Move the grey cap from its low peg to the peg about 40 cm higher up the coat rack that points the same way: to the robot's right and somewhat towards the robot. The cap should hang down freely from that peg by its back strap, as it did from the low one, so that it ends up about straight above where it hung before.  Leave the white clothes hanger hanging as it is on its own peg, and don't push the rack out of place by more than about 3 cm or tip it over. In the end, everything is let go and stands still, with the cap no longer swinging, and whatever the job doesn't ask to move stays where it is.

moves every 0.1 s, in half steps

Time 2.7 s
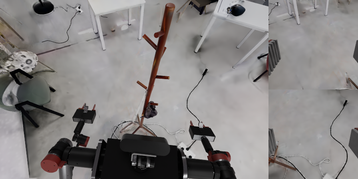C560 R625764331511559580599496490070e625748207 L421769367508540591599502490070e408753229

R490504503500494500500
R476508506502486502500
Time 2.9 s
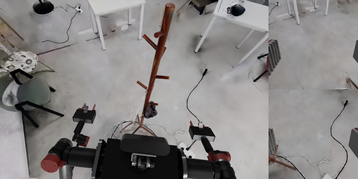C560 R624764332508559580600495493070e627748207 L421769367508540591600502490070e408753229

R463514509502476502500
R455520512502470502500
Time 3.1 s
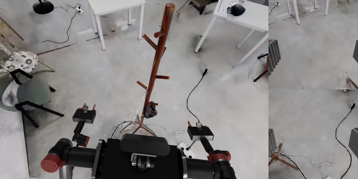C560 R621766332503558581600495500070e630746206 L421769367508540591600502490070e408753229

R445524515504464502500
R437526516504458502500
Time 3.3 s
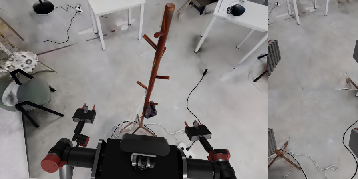C560 R613769334488557581598495517070e639743207 L421769367508540591600502490070e408753229

R435528516504458502500
R435526516506458503500
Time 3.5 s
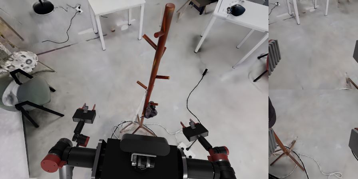C560 R608771336478556580596495529070e646741209 L421769367508540591600502490070e408753229

R435526518507458505500
R435526518509460505500
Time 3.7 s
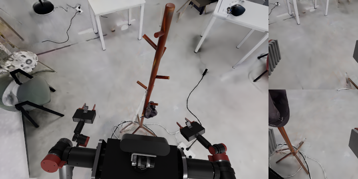C560 R599775337462553576588496548070e655738215 L421769367508540591600502490070e408753229

R434526520511460507500
R430526523509460509500
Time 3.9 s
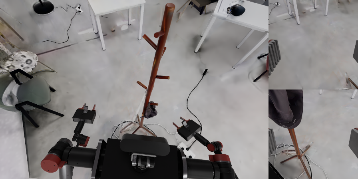C560 R592778339449549570579495561070e660738222 L421769367508540591600502490070e408753229

R420530529511464511500
R407534533511464513500
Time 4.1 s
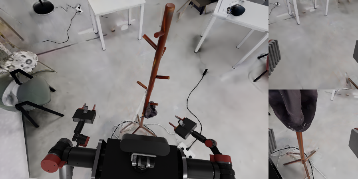C560 R586781341441546566572494569070e661740228 L421769367508540591600502490070e408753229

R407534533509472513500
R413528534509480513500
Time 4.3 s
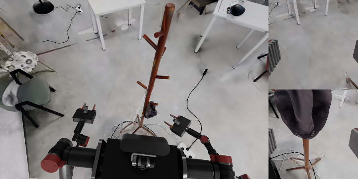C560 R577785345432541561565494576070e655747234 L421769367508540591600502490070e408753229

R434520524507486511500
R453510516505490510500
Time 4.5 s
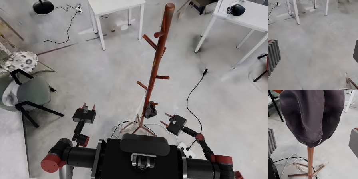C560 R569788348427536558560494580070e648752238 L421769367508540591600502490070e408753229

R477506508502496504500
R490500505
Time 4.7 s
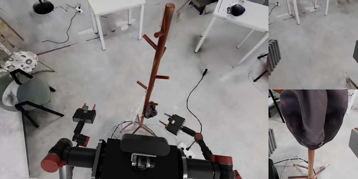C560 R567789348426535557559494581070e646753239 L421769367508540591600502490070e408753229

R496498502
R498498500
R496498500
R496498502
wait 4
R487504509
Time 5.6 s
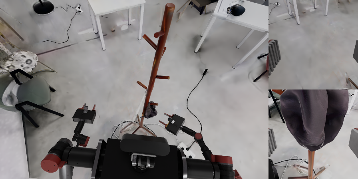C560 R567789348426535557559494581070e646754240 L421769367508540591600502490070e408753229

R476510520498500502500
R465512529
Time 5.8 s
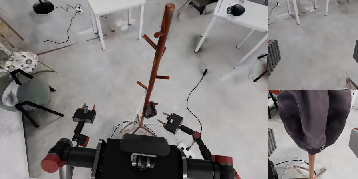C560 R563790351425535557559496581070e643755243 L421769367508540591600502490070e408753229

R459514536
R459514532500500502493
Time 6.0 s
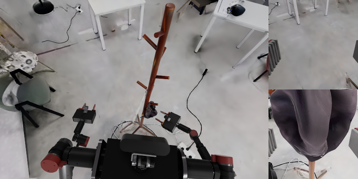C560 R559792355425534557559496581069e640757246 L421769367508540591600502490070e408753229

R462512528500500502493
R470512521500500502487
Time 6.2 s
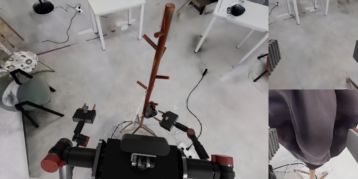C560 R555793357425534557559497581062e637759249 L421769367508540591600502490070e408753229

R476508518500500500487
R487504511500500500487
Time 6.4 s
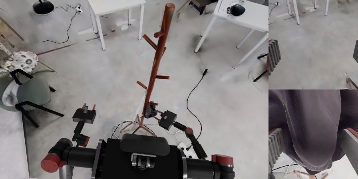C560 R554794358425534557559497581055e635759251 L421769367508540591600502490070e408753229

R496500504502500500487
R500500500500500500487
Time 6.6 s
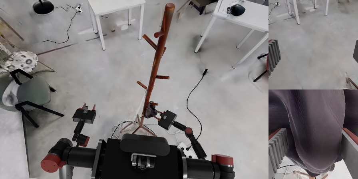C560 R553794359425534556559496581045e635760251 L421769367508540591600502490070e408753229

R500500500500500500487
R500500500500500500487
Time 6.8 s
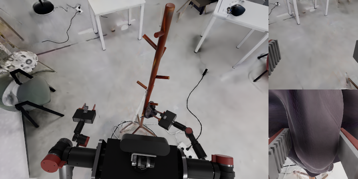C560 R553794359425534556559496581040e635760251 L421769367508540591600502490070e408753229

R500500500500500500487
R500500500500500500487
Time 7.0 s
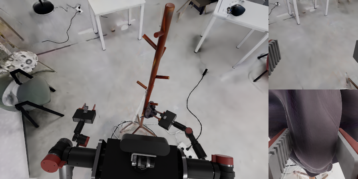C560 R553794359425534556559496581038e635760251 L421769367508540591600502490070e408753229

R500500500500500500487
R500500500500500500487
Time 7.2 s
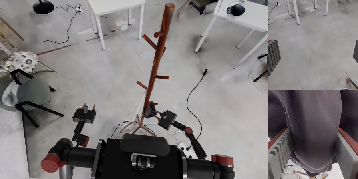C560 R553794359425534556559496581037e635760251 L421769367508540591600502490070e408753229

R500500500500500500493
R508484499500500500493
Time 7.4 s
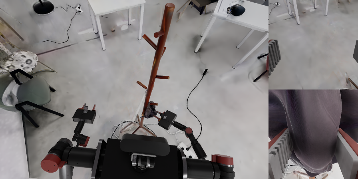C560 R553794359425534556559496581037e635760251 L421769367508540591600502490070e408753229

R516470501500500500493
R526464496
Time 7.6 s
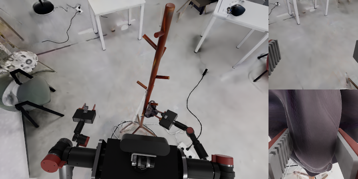C560 R555790359425534557559496581037e637759251 L421769367508540591600502490070e408753229

R532464493
R541466488
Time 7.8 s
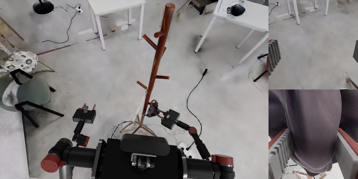C560 R559786358425534557559496580037e641757250 L421769367508540591600502490070e408753229

R549468481
R560466476
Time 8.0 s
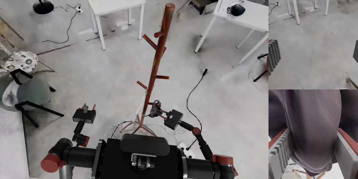C560 R563784357425534557559496580037e644756248 L421769367508540591600502490070e408753229

R566462476
R568446476
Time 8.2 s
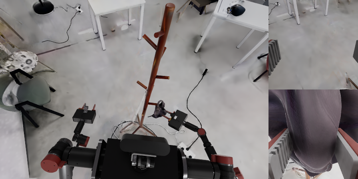C560 R571778354425534557559496580037e650752244 L421769367508540591600502490070e408753229

R568432474
R556412479
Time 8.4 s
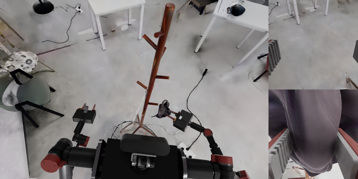C560 R578770351425534557559496580037e656748241 L421769367508540591600502490070e408753229

R547396482
R531382487
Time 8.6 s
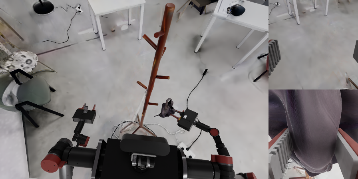C560 R582758349425534557560497580037e661743241 L421769367508540591600502490070e408753229

R519374492
R510370497
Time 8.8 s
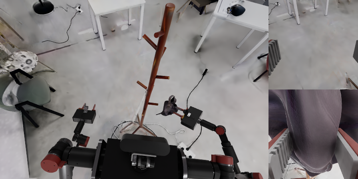C560 R583744349425534557560497580037e666739244 L421769367508540591600502490070e408753229

R506368497502498496490
R502366498
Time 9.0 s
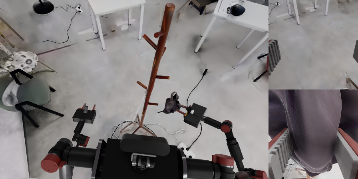C560 R584734348425535556559497581037e669736248 L421769367508540591600502490070e408753229

R500366500
R494368501
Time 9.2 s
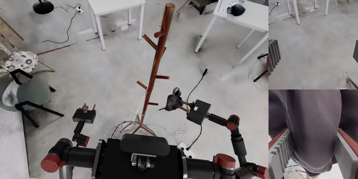C560 R584717348425535556559497581036e671732259 L421769367508540591600502490070e408753229

R490370501
R482372502
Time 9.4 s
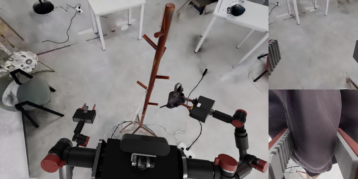C560 R583704348425535556559497580036e672727271 L421769367508540591600502490070e408753229

R476376502
R470394505
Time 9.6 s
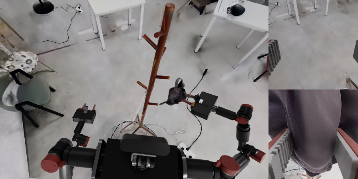C560 R580694348425535556559497580036e671723281 L421769367508540591600502490070e408753229

R467410507
R473436509e454468591
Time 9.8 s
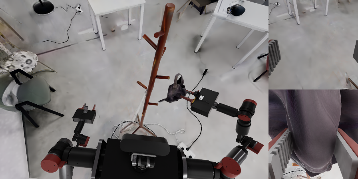C560 R577683350425535557559496580036e667717294 L421769367508540591600502490070e408753229

R478456506e450484571
R488480503
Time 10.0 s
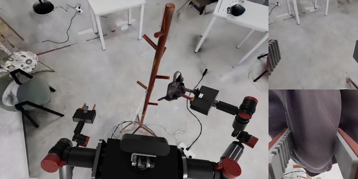C560 R574680350425535556559496581036e662716300 L421769367508540591600502490070e408753229

R496492500
hold
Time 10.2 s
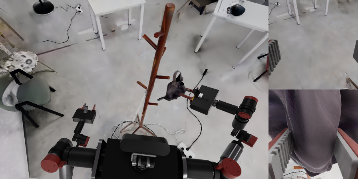C560 R574679350425535556559496581036e662716301 L421769367508540591600502490070e408753229

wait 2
R488510501502498502490
R476520500502494504490
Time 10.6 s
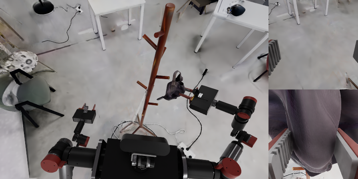C560 R573680350424533556558496581036e661717301 L421769367508540591600502490070e408753229

R468524507500494502490e463536511
R467522513e454532522
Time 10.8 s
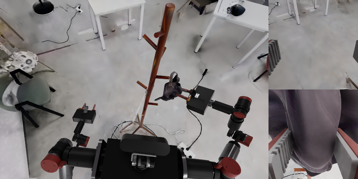C560 R569683351423533555557496582036e657721302 L421769367508540591600502490070e408753229

R465522515
R465522517
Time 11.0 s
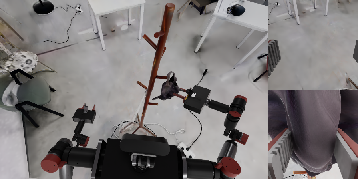C560 R566685353423533555557496582036e654723303 L421769367508540591600502490070e408753229

R465522517
R465522517500498498490e453524518
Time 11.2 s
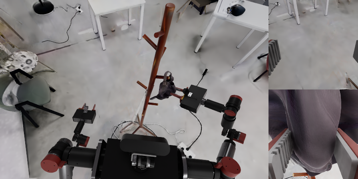C560 R563687355423533555557496582036e651725304 L421769367508540591600502490070e408753229

R469524515e449528515
R471524511
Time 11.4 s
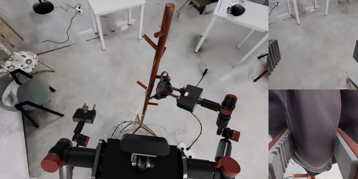C560 R559690357423534554556496583035e646728306 L421769367508540591600502490070e408753229

R480526506
R486528503
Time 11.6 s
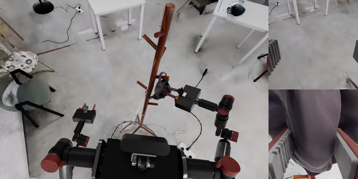C560 R558693357423534554556496583035e645730305 L421769367508540591600502490070e408753229

R490526503e475528492
R492522501e473526492
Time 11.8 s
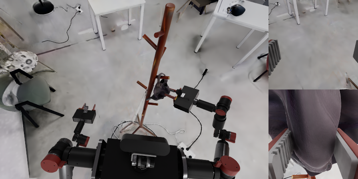C560 R557695357423534554556496583035e643732304 L421769367508540591600502490070e408753229

R494512499
R498504500
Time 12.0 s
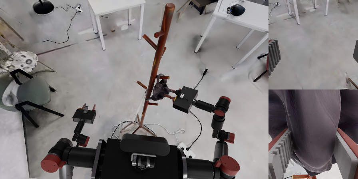C560 R556696357423534554556495583035e642734303 L421769367508540591600502490070e408753229

hold
hold
